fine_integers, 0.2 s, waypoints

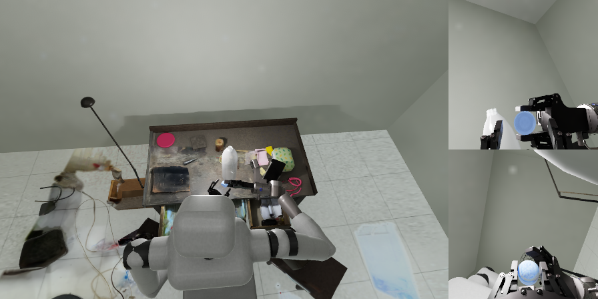R 315 -74 277, 10 96 26, 20 24 -95, 30. L 303 -60 269, 46 -64 61, -60 -74 -31, 63. Camera -112 -44 1270, 53 -3 -85, -7 -100 -1
31478,-7379,27738,-13077,-438,-2383,3017,30283,-5985,26885,9373,-7546,23751,6336

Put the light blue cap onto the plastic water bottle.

32258,-7991,28166,-13174,-676,-2447,1450,29441,-4865,26168,9456,-7508,23747,6344
